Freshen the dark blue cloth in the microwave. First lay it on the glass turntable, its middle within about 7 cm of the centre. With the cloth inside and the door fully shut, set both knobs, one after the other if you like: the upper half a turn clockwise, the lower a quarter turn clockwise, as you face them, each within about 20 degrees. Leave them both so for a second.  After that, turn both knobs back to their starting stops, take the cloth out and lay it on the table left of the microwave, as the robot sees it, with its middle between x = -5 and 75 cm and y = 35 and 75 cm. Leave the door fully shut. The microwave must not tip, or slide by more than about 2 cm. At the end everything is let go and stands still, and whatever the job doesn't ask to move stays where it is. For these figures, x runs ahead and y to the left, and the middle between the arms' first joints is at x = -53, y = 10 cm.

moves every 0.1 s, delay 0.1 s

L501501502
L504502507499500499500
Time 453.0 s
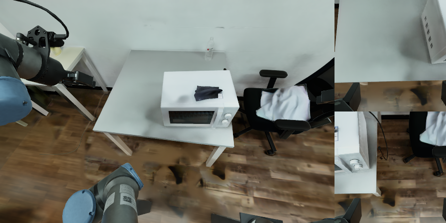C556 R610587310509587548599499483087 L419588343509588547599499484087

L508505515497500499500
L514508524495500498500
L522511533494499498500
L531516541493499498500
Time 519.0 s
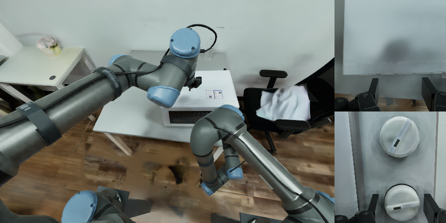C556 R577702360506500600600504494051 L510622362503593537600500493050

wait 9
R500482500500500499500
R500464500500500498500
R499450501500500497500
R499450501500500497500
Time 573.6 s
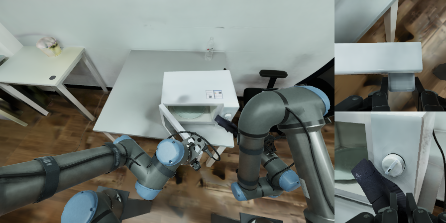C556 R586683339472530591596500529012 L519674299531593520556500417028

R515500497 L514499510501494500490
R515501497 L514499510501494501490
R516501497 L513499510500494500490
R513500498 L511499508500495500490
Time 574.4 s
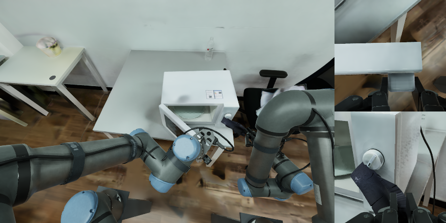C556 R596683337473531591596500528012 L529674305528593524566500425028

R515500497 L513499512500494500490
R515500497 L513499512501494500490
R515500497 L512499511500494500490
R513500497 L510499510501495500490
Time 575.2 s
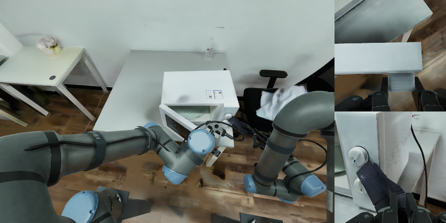C556 R604683335474530592596500528012 L537674312524593528576500435028

L511499514501494500490
L511499513501494500490
L511499513500494500490
L509499511500495500490
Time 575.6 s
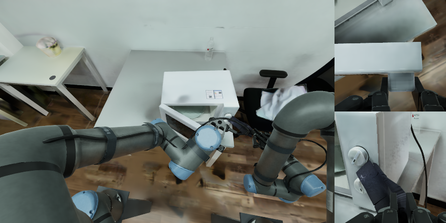C556 R604683335474530592596500528012 L541674317522593530580500441028

L508499511500495500490
L508499513501495500490
L510499515501494500490
L510499515501494500490
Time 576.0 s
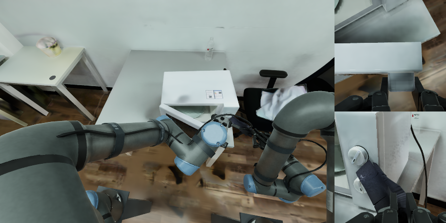C556 R604683335474531591596500528012 L545674320520593531584500446028

L509499515500494500490
L509499515500494500490
L509499515500494500490
L508499513501495500490
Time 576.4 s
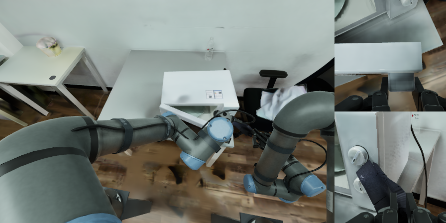C556 R604683335474531591596500528012 L548674325518593532588500452028

L507499513501495500490
L507499513500495500490
L507499515500494500490
L507499516500494500490
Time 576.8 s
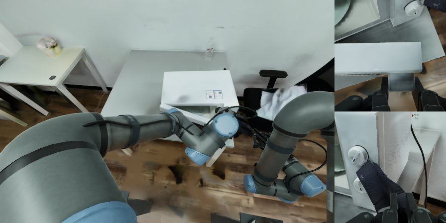C556 R604683335474531591596500528012 L552674330515593533591500458028

L507499516501494500490
L507499517500494500490
L507499516500494500490
L506499514500495500490
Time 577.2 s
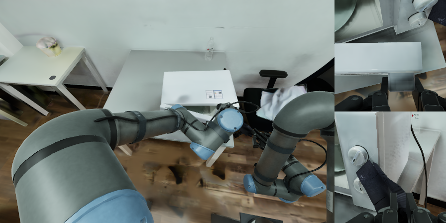C556 R604683335474531591596500528012 L554674335513593534593500464028

L505499514501495500490
L505499515501495500490
L506499517501494500490
L506499517500494500490
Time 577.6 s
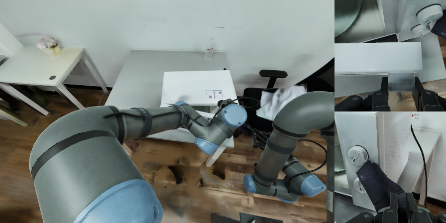C556 R604683335474531591596500528012 L556674340511593536595500470028

L505499517500494500490
L505499517500494500490
L505499517501494500490
L504499515500495500490
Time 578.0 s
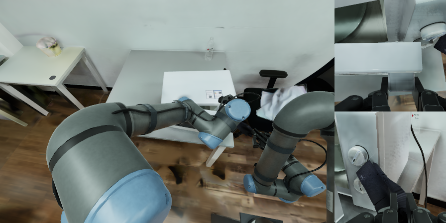C556 R604683335474531591596500528012 L559674345508593536597500477028

L503499515500495499490
L503499515500495499490
L503499518501494500490
L503499518501494500490
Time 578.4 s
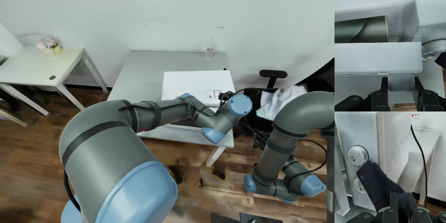C556 R604683335474531591596500528012 L560674350506593536599500483028

L503499518500494500490
L503499518500494500490
L503499518500494500490
L502499516501495500490
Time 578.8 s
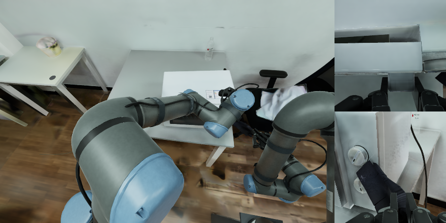C556 R604683335474531591596500528012 L562674356504593537600500491028

L501499509
L500499504
L499499501500500500522
L499499501500500500522
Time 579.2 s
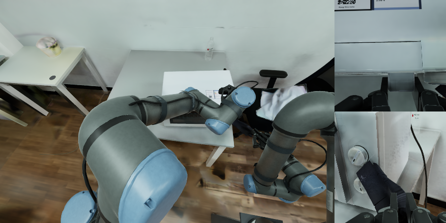C556 R604683335474531591596500528012 L562674359502593537600500494028

L499499501500500500522
L500499500500500500515
hold
hold
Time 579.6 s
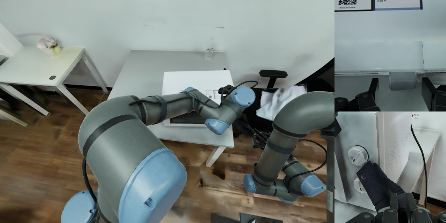C556 R604683335474531591596500528012 L562674359502593537600500494050

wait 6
L500496498
L500493497
L500490496
L500492496
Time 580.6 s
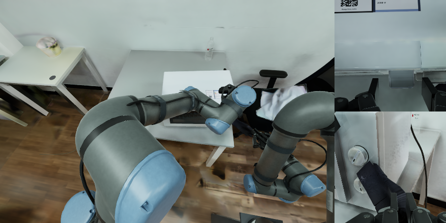C556 R604683335474531591596500528012 L562672358502593537600500494050

L500492496
L500493496
L499494497
L499495497
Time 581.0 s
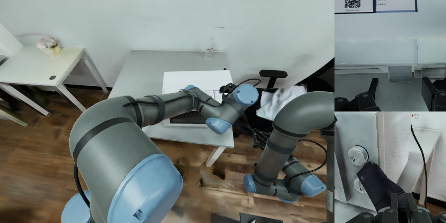C556 R604683335474531591596500528012 L562669357502593537600500494050

L499495497
L499496497
L499497497
L499498498
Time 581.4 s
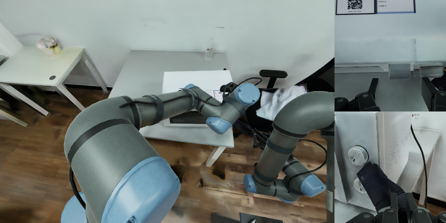C556 R604683335474531591596500528012 L562667356503593537600500494050

L500498497
L499498498
L500498498
L499498499
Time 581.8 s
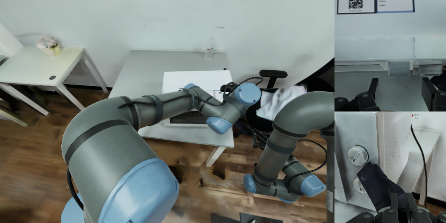C556 R604683335474531591596500528012 L562666356503593537600500494050

L500499498
L500498498
L500498498
L499497499
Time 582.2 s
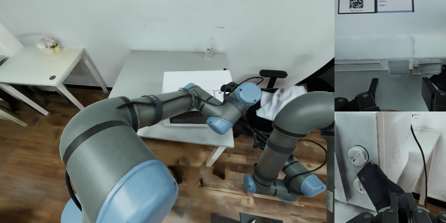C556 R604683335474531591596500528012 L562665355502593537600500494050

L499498499
L500498499
L500499498
L500498498
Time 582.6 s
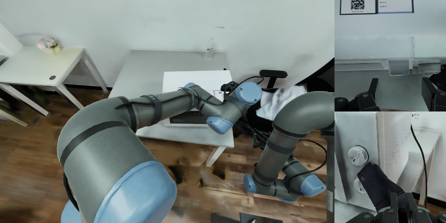C556 R604683335474531591596500528012 L562664355502593537600500494050

L500498499
hold
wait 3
L495497500
L490493501
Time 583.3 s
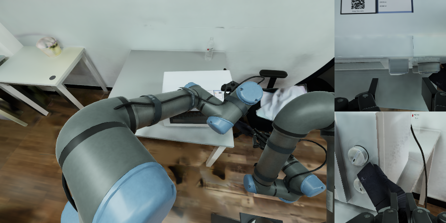C556 R604683335474531591596500528011 L562664355502593537600500494050

L486491501
L486491501500499500500
L486491501
L485491501
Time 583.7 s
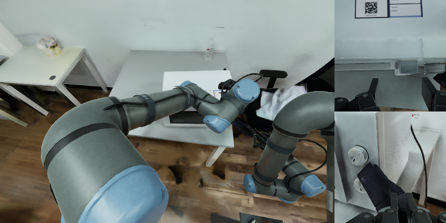C556 R604683335474531591596500528011 L558660355502593538600500494050

L485492501500499500500
L489494501
L489494501
L488493501499499501500
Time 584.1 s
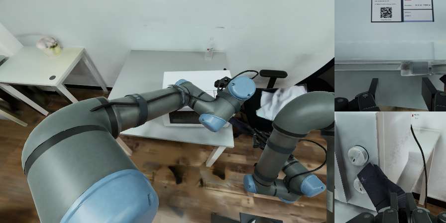C556 R604683335474531591596500528011 L553657355502592538600500495050

L486491501
L486491501
L486490502500499500500
L486492501
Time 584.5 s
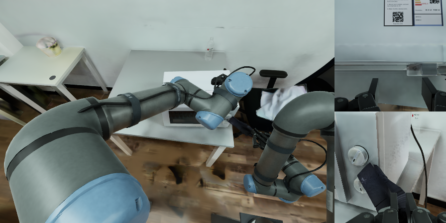C556 R604683335474531591596500528011 L549654356501593537600500496050

L486491501
L488494501
R484489498494496498490 L475484502500498500500
R468478497488491495490 L462474503
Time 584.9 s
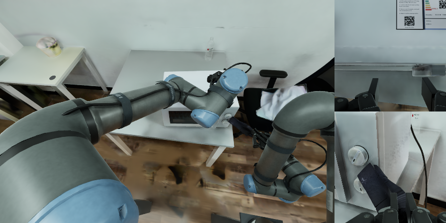C556 R603683335473531591596500528011 L544650356501593537600500497050

R455468496484487493490 L451464504500497500500
R456468497484487492490 L451465504500497500500
R455468496486489493490 L451465504500496500500
R454467497487490494490 L451465504500497500500
